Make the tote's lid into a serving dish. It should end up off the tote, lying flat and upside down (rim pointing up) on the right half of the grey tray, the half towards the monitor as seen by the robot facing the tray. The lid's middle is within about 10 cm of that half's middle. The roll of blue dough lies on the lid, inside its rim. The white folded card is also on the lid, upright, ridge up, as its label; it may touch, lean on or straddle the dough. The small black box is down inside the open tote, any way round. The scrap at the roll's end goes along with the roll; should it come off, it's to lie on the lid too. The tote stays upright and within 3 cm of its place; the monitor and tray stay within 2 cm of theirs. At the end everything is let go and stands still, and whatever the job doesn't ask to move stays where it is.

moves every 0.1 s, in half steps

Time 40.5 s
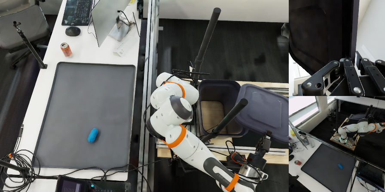C563 R643739326544463581474408472015e527722338

R491428365465550523490
R472432363467544528490
R459434359468542531490
R442440362468540536490
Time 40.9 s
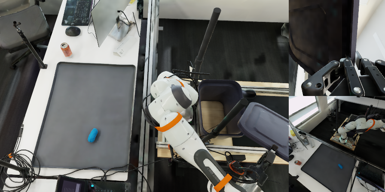C563 R637727306563479575480403490015e525713347

R430446363467540537490
R412458372467540542490
R398466379467538546490
R381476395468536549490
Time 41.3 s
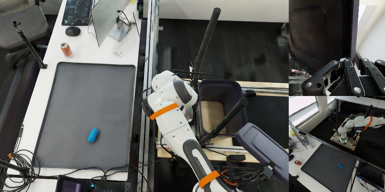C563 R623719287578500563496400505015e524709353

R367482408471534553490
R355494427472534555490
R348502439475534557490
R341514458476534560490
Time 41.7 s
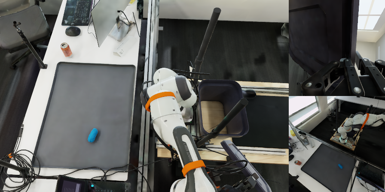C563 R601717276583525549521403515015e523705358

R337520469478536560490
R336530486482536560490
R334538499484536561490
R334548514486534562490
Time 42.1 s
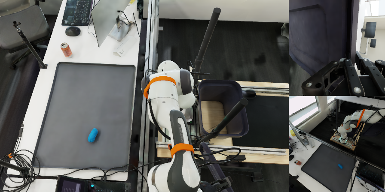C563 R577720274580549534547413515015e525700367

R332554522487534560490
R333564534487532560490
R334572543490532559490
R336578553492532558490
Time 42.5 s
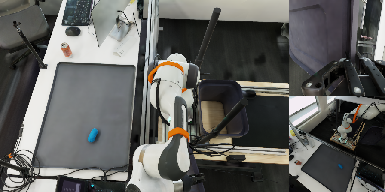C563 R554727278570569521569428508015e532695376

R336582562492532558490
R337584569493534557490
R336586571493534557490
R336588575496534556490
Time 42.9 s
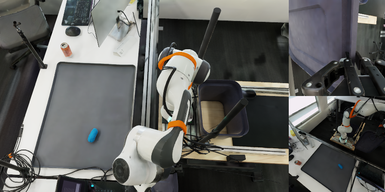C563 R532737286556582512583444496015e543692384

R335590581496534556490
R337590587498534552490
R338588594500532551490
R340588599501532549490
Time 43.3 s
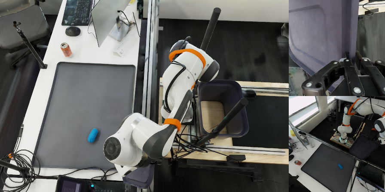C563 R511749297541591505590461479015e553691388

R342586604504532548490
R345586608505532546490
R348584611508530544490
R350584615509530542490
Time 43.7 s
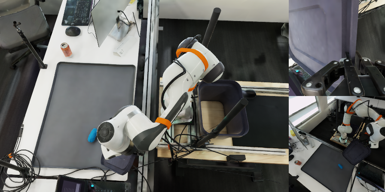C563 R490763310526596503589477461015e560691390

R353582619512530541490
R356580622512530539490
R358578623516532536490
R362578623517532535490
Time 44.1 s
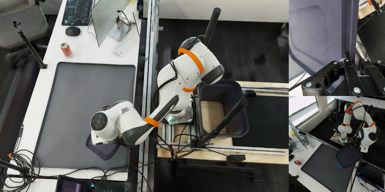C563 R474775323516599505584489447015e560692389

R364578624519532534490
R367580623520532532490
R369582622521532530490
R371584623522530528490
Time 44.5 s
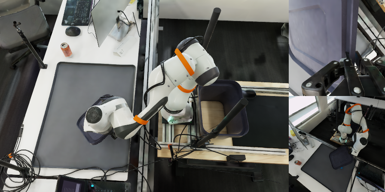C563 R454789343505599513571506430015e555691388

R373584619523528526490
R375586618524528525490
R378586617524528525490
R379588615525528523490
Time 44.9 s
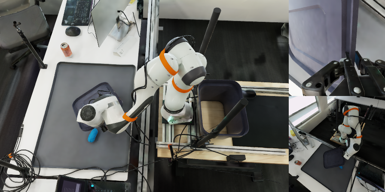C563 R441801359500597523558519421015e544691388

R382590614525528523490
R383592611525526521490
R381594605524526520490
R381598601524528520490
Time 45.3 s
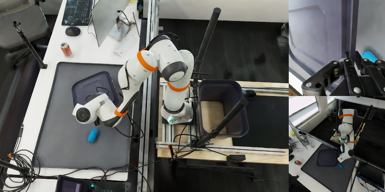C563 R428816378497593537540536416015e525693394

R381604601524528520490
R388614600525530518490
R395620596527530517490
R408620582528530516490
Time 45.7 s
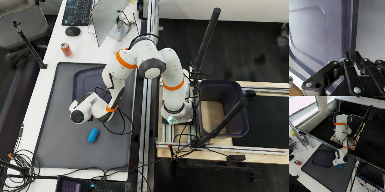C563 R415833394497587548520548415015e504702401

R416618571528528516490
R431602552527522513490
R442588539523518511490
R452566526521512508490
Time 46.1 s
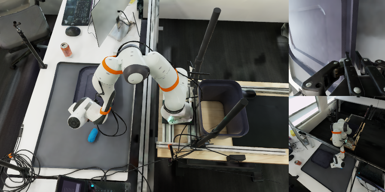C563 R408851403501582558502558418015e487716403

R458550518519508507490
R465536512515504505490
R473530514512502503490
R479518512508498502490
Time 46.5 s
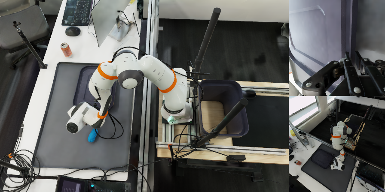C563 R405858403504578563496563422015e481724400

R481510511505496503490
R484504510505496503490
R486502511504494502490
R487500509504494502490
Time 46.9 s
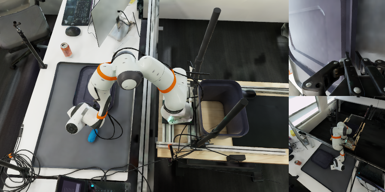C563 R404859404504577563494563423015e480725400

R489500510504494502490
R489500510504494502490
R488498506502494501490
R488498501
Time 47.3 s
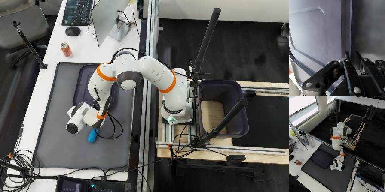C563 R404860405503576565495565424015e479726400

R492496498
R495496497
R498496499
hold
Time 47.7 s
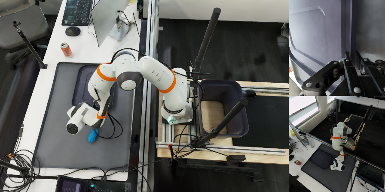C563 R403860405502576565495565424015e479726400

hold
hold
hold
hold
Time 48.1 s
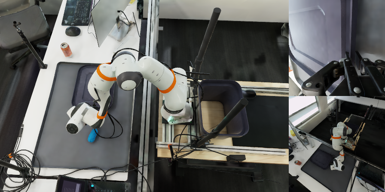C563 R403860405502576565496565424015e479726400

hold
hold
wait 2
R503498499500500500514
R503498499500500500510
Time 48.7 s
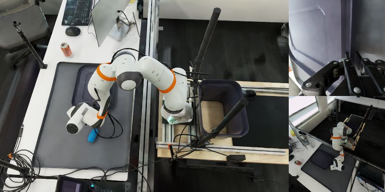C563 R402860405502576565496565424018e479726400

R503498499500500500510
hold
R504502500
R504502500
R505504498
R504504500
R504502500
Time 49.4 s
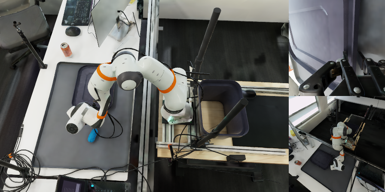C563 R402859405502576565496565424025e480725400

R504502500
hold
R502488487
R500474478
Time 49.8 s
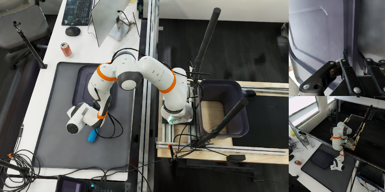C563 R403859405502576565496565424025e480725399

R500448467
R502428463
R508408484
R513398506
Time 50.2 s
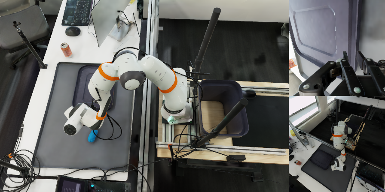C563 R401849401500576565496565424025e483721398

R525418545503506495500
R536442573503510495500
R551476608503516493500
R558500634506522492500
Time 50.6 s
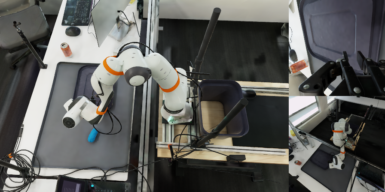C563 R404840413504573568493568427025e489714400

R564514650506524492500
R563518656508524493500
R560516654507522494500
R555514654508522497500
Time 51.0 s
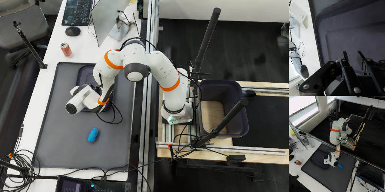C563 R415842438517569570486572432025e490714406

R551514655508520497500
R548514656508520497500
R546516655508518497500
R544520654508518497500
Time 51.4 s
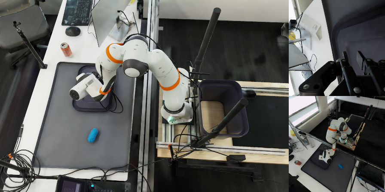C563 R424841463527564572480577439025e491714413

R542526655508518497500
R541530657510518498500
R536534658511520496500
R530536660511520496500
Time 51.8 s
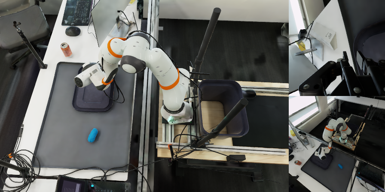C563 R434842487537559572475581447025e490716419

R527536663511520496500
R526538665511520496500
R520538653508518497500
R517538641508516497500
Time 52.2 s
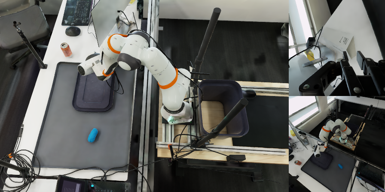C563 R441843508546554570471584454025e488722426

R505536611506510496500
R497534585505506498500
R489530552
R482526529
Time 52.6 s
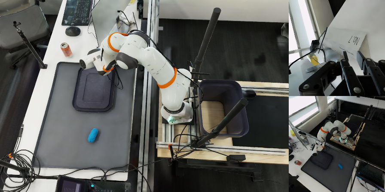C563 R445845521551552569469586458025e486727431

R482524516
R481522511
R484520510
R484520510
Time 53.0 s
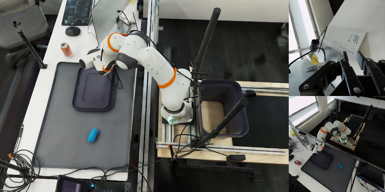C563 R444845522551551569469586459025e486728432

R487520509
R490516506
R494510504
R497504501
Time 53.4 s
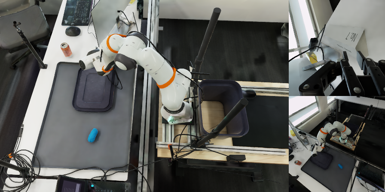C563 R442848523550551570470586459025e484731433

hold
hold
R503496499
R504496497
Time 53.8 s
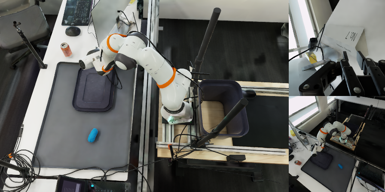C563 R442848524550551570470586458025e484731433

R502496496
R502496496
R504496497
R504496497
R504496497
R508512506
R514528513
R522542524
R524554529
R523554531
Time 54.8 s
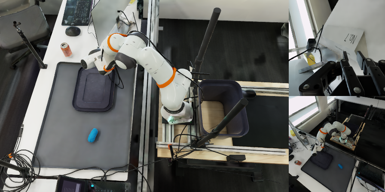C563 R445852526550552569471585457025e485733435

R519548531
R513538528
R506528525
R504520524
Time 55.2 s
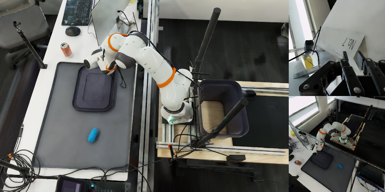C563 R448856529550552569471585456025e484735437

R501516525
R502514523
R503514526
R505516527
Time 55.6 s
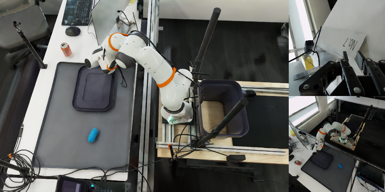C563 R450856531550552569471585456025e485735438

R504516524
R500514520
R498514514
R495512511
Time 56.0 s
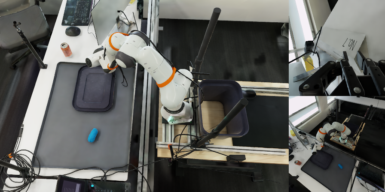C563 R451857532550552569471585456025e485735438

R493512510
R493512510
R496512509
R497508507
R496504503
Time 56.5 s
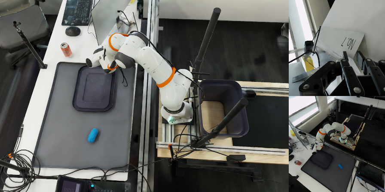C563 R450858534550552569470585458025e484737439

R496500500
R496496498
R499496497
R503496499
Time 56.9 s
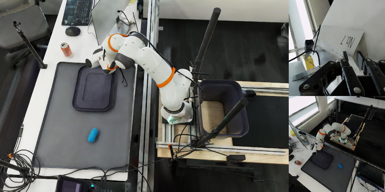C563 R449858534550551570470586458025e484738439

R505498498
R505498498
R504498497
R504498497
R504498497
R504498497
R504494497501502498475
R504490500504502495475
R504472500505502494478
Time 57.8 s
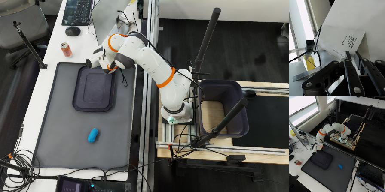C563 R450858534550551570470586459013e484738438

R504456497505500494486
R494432488505500494488
R487412481504500495489
R488412474503500495489
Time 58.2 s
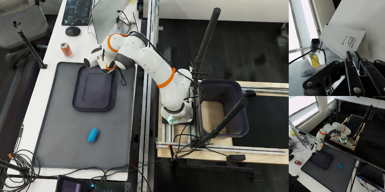C563 R448851534551547572471588462011e484735436

R492424470500500496489
R504450473
R511474477495502496490
R516488481495502496490
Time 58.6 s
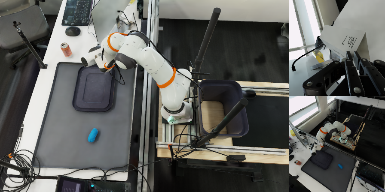C563 R446844532550546573471589464011e485731434

R516494485495502496490
R513494486495502496490
R510492487495502496490
R508490488
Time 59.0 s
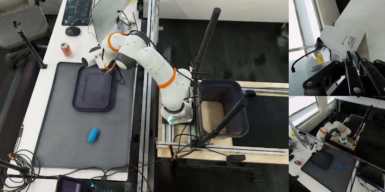C563 R447843531551546572473589463011e485730434

R504492491
R503496493
R502500496
hold
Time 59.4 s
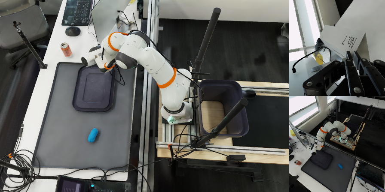C563 R448842530552547572473588462011e486729433

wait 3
R494502484499498502490
R489500466499494502490
R478498430499488502490
R469494401501482503490
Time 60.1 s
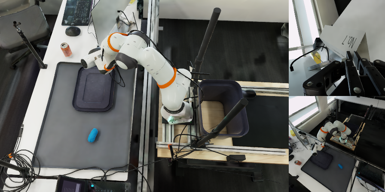C563 R446843524550548572475588459011e486727431

R462490369501474503490
R458486350503470504490
R458482341502466505490
R461480340504466506490
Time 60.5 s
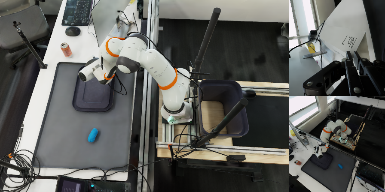C563 R438844501540550577481587454011e487721421

R462478342504466506490
R462478347504466506490
R461480349502466505490
R458482350502466505490
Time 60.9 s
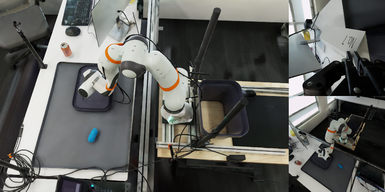C563 R431842475526551582488586450011e489715411

R457482349504466506490
R454482350504466506490
R454484359503468508490
R454486368503470508490
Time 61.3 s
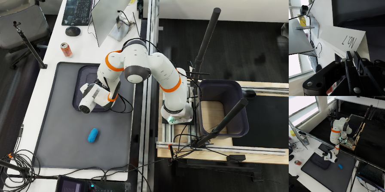C563 R425841450512552584496585448011e491712403

R463504396503476508490
R468524418504482506490
R477546449504488506490
R481564471504494506490
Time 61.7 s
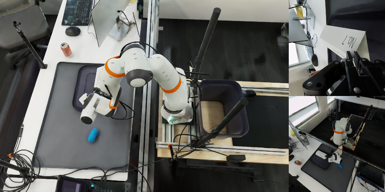C563 R423843436504553585500585447011e491712398

R482568487504496506490
R477564493504498506490
R472546498504498506490
R470530499501498507490
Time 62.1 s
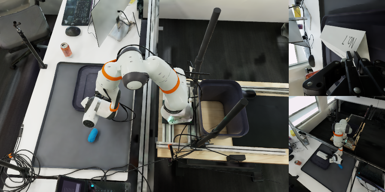C563 R424850434505552585500585448011e487716397

R471518502503498508490
R472512502503498508490
R475512501503498508490
R477512502504498506490
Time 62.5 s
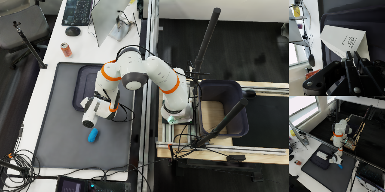C563 R423850434504552585499585448011e486717397

R481514502
R486512502
R492506503
R496500503
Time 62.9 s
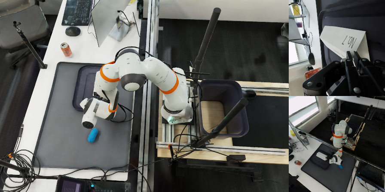C563 R420852434502551586498586449011e484719397

R499496502
R502494501
R502496501
R504496502
R504496502
R503496499
R503496499
R503496499
R503496499
